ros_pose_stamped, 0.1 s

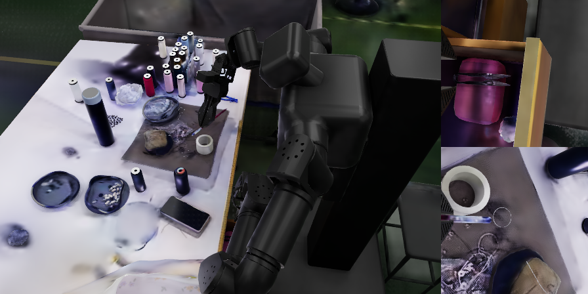R 331 -204 309, 24 46 -85, 85 -52 -5, 7. L 148 162 232, 23 -3 -97, -11 99 -6, 30. Camera 114 755 1325, 10 -64 -76, -99 -16 0
right_pose: {position: {x: 0.3315, y: -0.2036, z: 0.3088}, orientation: {x: -0.843, y: -0.464, z: -0.225, w: 0.151}}
right_gripper: {position: 0.0067}
left_pose: {position: {x: 0.1481, y: 0.1617, z: 0.2324}, orientation: {x: -0.056, y: 0.992, z: -0.023, w: 0.114}}
left_gripper: {position: 0.0297}

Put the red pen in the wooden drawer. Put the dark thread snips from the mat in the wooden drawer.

right_pose: {position: {x: 0.3192, y: -0.1704, z: 0.3141}, orientation: {x: -0.830, y: -0.473, z: -0.235, w: 0.178}}
right_gripper: {position: 0.0000}
left_pose: {position: {x: 0.1067, y: 0.1651, z: 0.2301}, orientation: {x: -0.100, y: 0.985, z: -0.069, w: 0.126}}
left_gripper: {position: 0.0301}
